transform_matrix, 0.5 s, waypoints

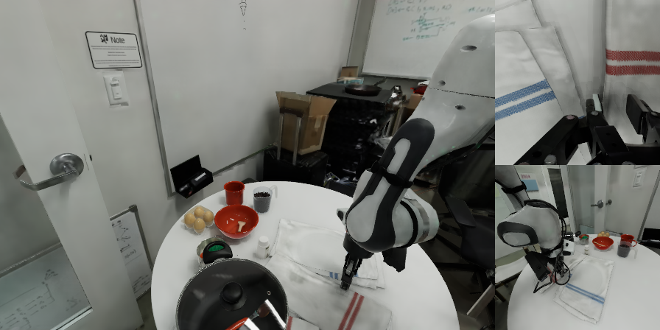R 491 -5 35, -1 14 -99, -2 99 14, 32. Camera 449 519 631, 53 -71 -46, -80 -60 1
matrix: -1.000 -0.016 -0.005 0.491 -0.017 0.990 0.138 -0.005 0.003 0.139 -0.990 0.035; gripper: 0.032

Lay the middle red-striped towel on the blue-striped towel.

matrix: -1.000 -0.010 0.002 0.495 -0.009 0.990 0.140 -0.004 -0.004 0.140 -0.990 0.013
